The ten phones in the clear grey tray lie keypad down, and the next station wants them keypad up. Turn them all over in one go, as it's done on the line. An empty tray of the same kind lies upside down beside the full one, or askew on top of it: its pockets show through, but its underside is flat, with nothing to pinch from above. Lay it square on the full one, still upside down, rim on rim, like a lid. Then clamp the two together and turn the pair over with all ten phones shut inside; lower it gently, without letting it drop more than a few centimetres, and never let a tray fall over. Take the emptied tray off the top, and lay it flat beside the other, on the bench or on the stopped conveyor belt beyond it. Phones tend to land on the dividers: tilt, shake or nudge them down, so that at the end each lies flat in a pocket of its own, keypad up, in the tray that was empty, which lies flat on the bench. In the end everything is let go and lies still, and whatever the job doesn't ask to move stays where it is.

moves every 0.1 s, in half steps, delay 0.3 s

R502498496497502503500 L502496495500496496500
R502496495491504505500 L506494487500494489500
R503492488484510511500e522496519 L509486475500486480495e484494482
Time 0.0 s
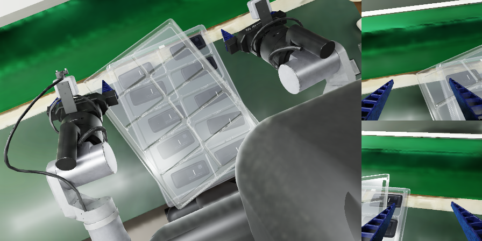C581 R537694350458559569585501552103e595658245 L435695305478559578596502526103e475659191

R503488484480512515500e531494525 L513482466497480472495e481494478
R504488482476510514500 L517476466498482471493
R503488484475514513500 L517476466497480468500
R502486486475514513500e518494532 L514478464495478467494e483496488
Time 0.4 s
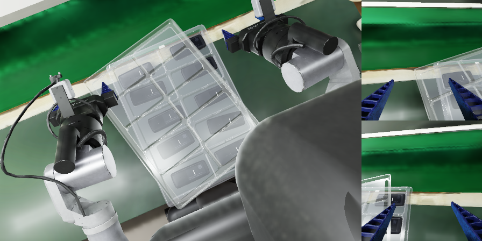C581 R538693348458562566588510547103e596658247 L437694301478562576593491534101e475658189

R501488483474512515500e531490538 L515476467497480468500e469492486
R507490485475512511500 L514478469493482471493
R503490484474514510500 L512480468491480470495
R500490485474514510500e510492537 L512478473494478469493e469494501
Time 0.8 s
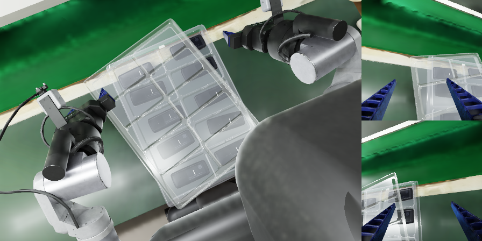C581 R538692343457570557590528534103e599657252 L441689294484569571582470548093e473658188

R499490487474512510500e515490540 L512480473492478468495e456490496
R505494485473512506500 L513482471488482473493
R502494486473514508500 L511480474488480473495
R499494487471514507500 L511482476489478471493e465492511
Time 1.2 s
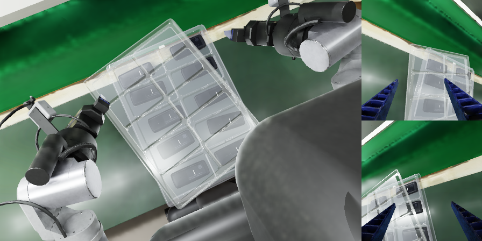C581 R539690340456577546589541518103e601656258 L444686287491576564564455562085e469657188

R499496487472514505500e511484544 L511484476488478473495e454488506
R497496488472514503500e517482545 L508488473485478476492
R504500486472514499500 L512486477485476476494
R498498486472514499500 L511486481485476476492e466490518
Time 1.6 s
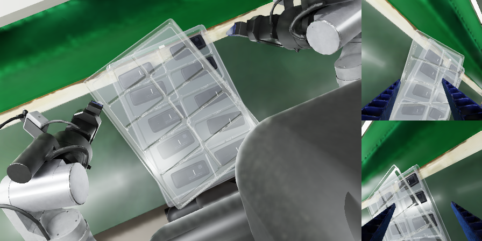C581 R539689336456583533588547500103e599654265 L447683281499583556542450575076e462656190

R499498487475516498500e504482539 L511488481484476477495e447480505
R495500487476518496500e511478540 L508494477480474480492
R500504489475516493500 L512496479480474480495
R496504485475516493500 L510498483479474482492e436464496
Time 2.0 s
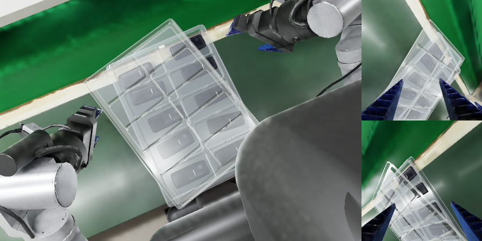C581 R539689333459589520587545480103e600652273 L450680276506588546518453587067e456654194

R497502488477520492500 L508498482481474485494e442462498
R494504489478520490500e503478537 L509500484481472485492
R494506489478520490500e511472540 L509502484480470487495
R500508491480522487500 L508504486481470489492e464472506
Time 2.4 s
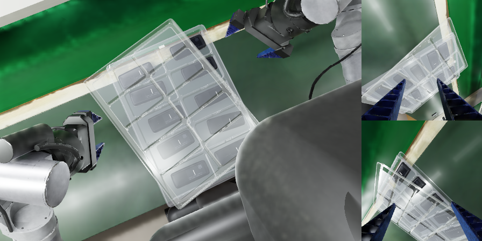C581 R539689330465593509585536461103e599648280 L453679272511593535493466594058e444648194

R496508489480522487500 L506506487483470490494
R493508490482524487500e490482528 L508508488483470490492
R494508489482524487500e499478528 L509508489483468490495e477480507
R497512492484524486500 L508514488484468493492e479480504
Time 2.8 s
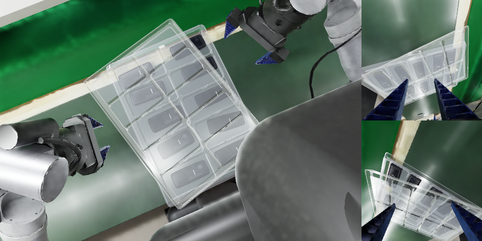C581 R538691327473596499579521442103e598645286 L455680268514596524468481593048e437643195

R493514490484524486500 L507520490484468493495
R487528485489516491500 L511542490489478495478
R481540483494510495500e502496505 L516562489495488498481e502498475
R485534485496506498500e514490508 L516552488495492498489e490484474
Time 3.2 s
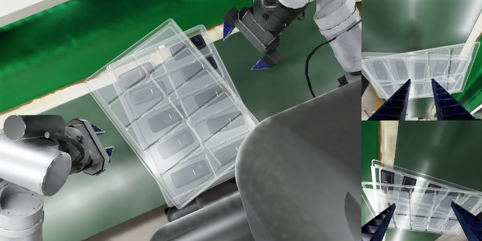C581 R537693325481598490568506427103e596642291 L456682266516598516445495584039e434640195

R495530491 L507550490496496500487
R490528493 L504552495500500500488
R491528491 L508550492498500499495e498494486
R494524493e512486512 L506538496e490488493
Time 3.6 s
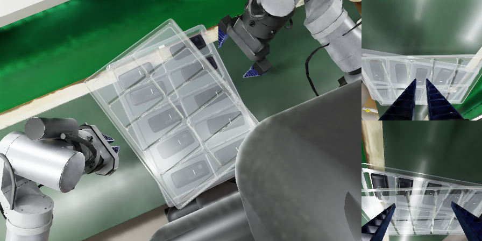C581 R534699322483598487563501422103e595641292 L459692265516598513438499578016e434640192

R496520494e517482516 L502532496
R501514498 L501522498
R497510497 L503518499498500499496
R496508500 L502516501
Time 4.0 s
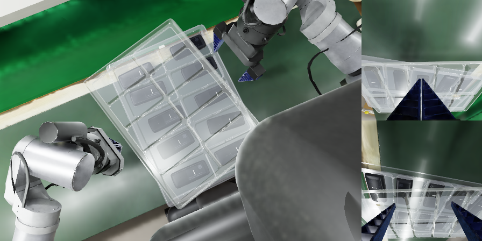C581 R531704321482598487562501422103e596641292 L460700264516598513438500578004e434640190

R496508498e505488513 L502516501e496496498
R496508498e507484514 L502516501e495494496
R501508503 L500514500
R498508499 L500514500
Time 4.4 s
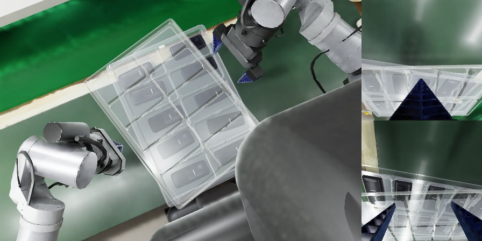C581 R531706320483598487562501422103e597640293 L460705264516598512438500578000e435640190

R497504501 L500508500
L501504498
hold
hold
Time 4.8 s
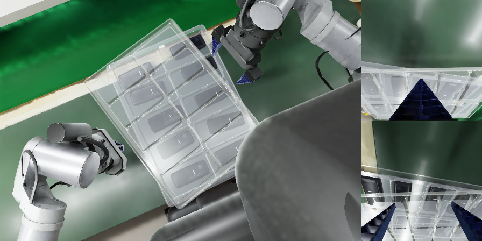C581 R531708320483598487562500422103e598639294 L460707264516598512438500578000e434640190

hold
R500512500 L500512500
R500522500 L500524500
R502534496 L503534499
R502542496 L503540499
R499538493 L506536501
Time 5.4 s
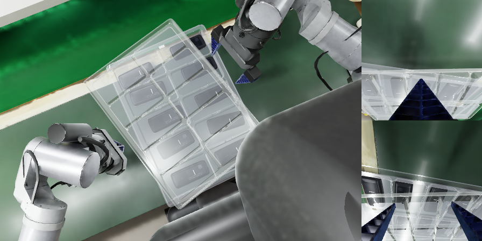C581 R530709321483598488563501422103e597639294 L460709264516598513438500578000e435640190

R496530489 L509528504
R490518487 L513514510
R489508484 L516504514
R489502486 L515500511
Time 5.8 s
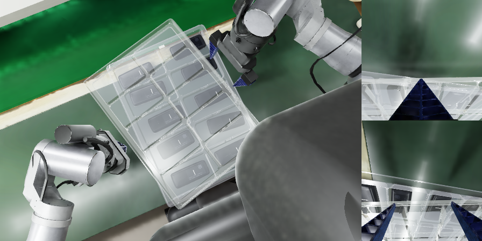C581 R530715321483598488563501422103e596641293 L461716264516598512438500578000e437642190

R488498488 L512498508
R490496487 L511494509
R487490485 L515490511
R486482487 L515480511
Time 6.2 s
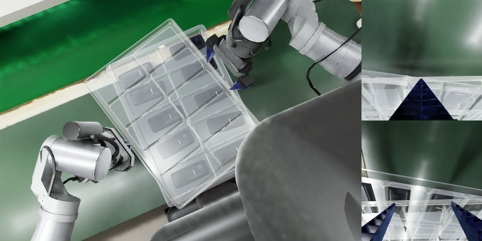C581 R528717319484598488562501422103e594642292 L463718266516598512438500578000e439644192

R487474490 L515470511
R486478492 L513476515506502496500
R485488489 L511486514506502496500
R486494487 L513492510
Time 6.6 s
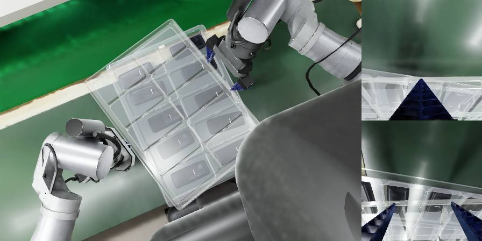C581 R528716318485598488562500422103e594642292 L463716266514598510437501578000e439644193

R486496487 L513492510
R486496487 L513492510
R486496487 L512492512
R486496487 L512492512e508508501
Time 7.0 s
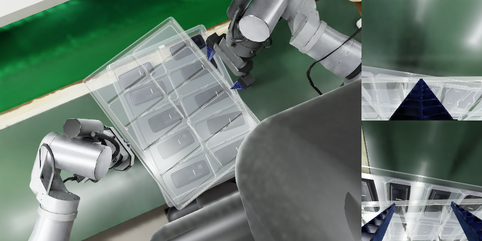C581 R528714318485598489562501422103e594641292 L463715266515598511437501578000e438644193

R486496487 L513492510
R486496487 L513494510
R486496487 L513494510
R486496487 L513494510
R494496484497502503500 L516494514503504497500
R500498480497506503500 L518496519503506497500
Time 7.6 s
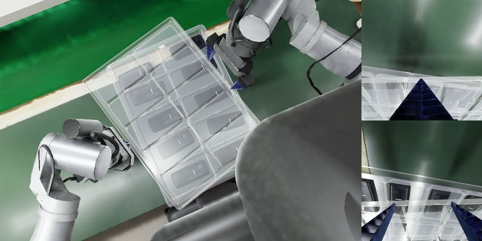C581 R528714318485598489562500422103e595641292 L463714266515598511438500578000e439644193

R514500473497512503500 L524496526503512497500
R521500468498514504500 L525496527502518496500
R524498467498516505500 L528496530502520495500
R521498468498516505500 L526498529504518495500
R518500469498514504500 L527498527504516495500
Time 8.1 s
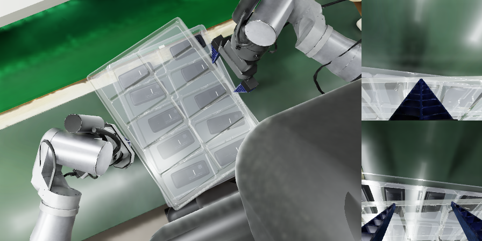C581 R532715316485598489557500418103e599642290 L464715268515598510442500582000e439645196

R517502472498514504500 L528500526502516495500
R506504481498508505500 L522504521502510496500
R499508488498504505500 L518508513502506496500
R502506496 L505506504503504497500
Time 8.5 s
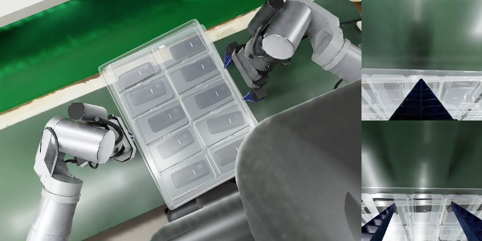C581 R539715311484598491547500412103e607643284 L466716272516598508453500588000e438645201

R510506502 L496502498
R512512503 L491510496
R518522504 L486520496
R512528499 L493526497
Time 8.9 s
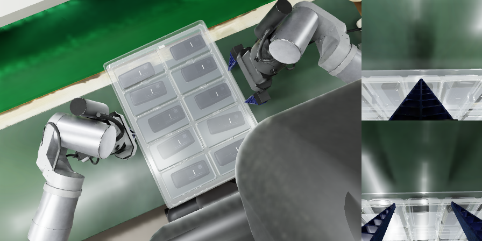C581 R541717311482598491544500410103e610644281 L466717273518598508456500590000e438645203

R504530495 L500528500
R493518490 L512518503
R490508489 L515506507
R485500489 L517498510
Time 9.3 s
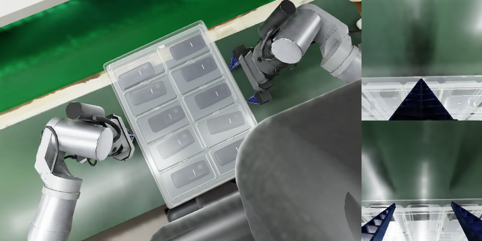C581 R543721311481598491544500410103e610644280 L465721273518598509456500590000e439645202

R483496490 L517496510
R481492489 L520490509
R477486488 L524486511
R479482482 L525480507502504495500
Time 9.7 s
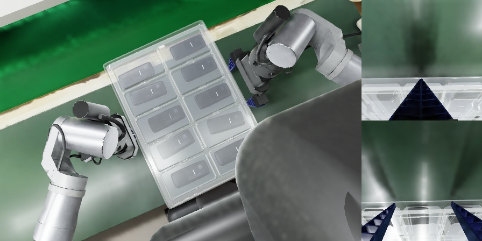C581 R541723310482598491543500410103e609645280 L467723273517598508456500590000e440646203

R482478477499500506500 L526476505504504495500
R490482463499502506500 L531480494504504495500e508506486
R495488452499504506500 L535486485505506494500
R494496456498502505500 L534494487503506493500
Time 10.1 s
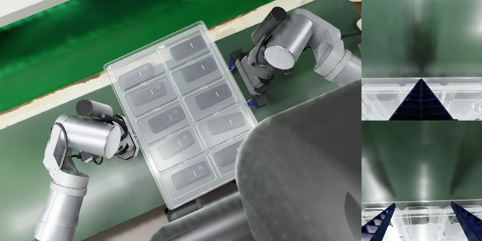C581 R542722309484598492543499410103e609645279 L467722272516599507456501590000e440646203

R489502466497502507500 L530500496505506494500
R493502482499500508500 L518502499504504495500
R500502491498500505500 L507500499504502495500
R510498502498498505500 L493496497504504495500
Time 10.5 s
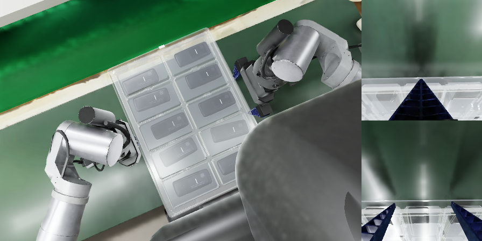C581 R545721303484598493541500409103e613645275 L469721268516598506458501591000e441647199

R522496510500498504500 L478494495503504497500
R528490510506488507500 L472490490507512499500
R527486508507476510500 L473484488514522498500
R526482505507472514500e532482486 L477480488517528497514
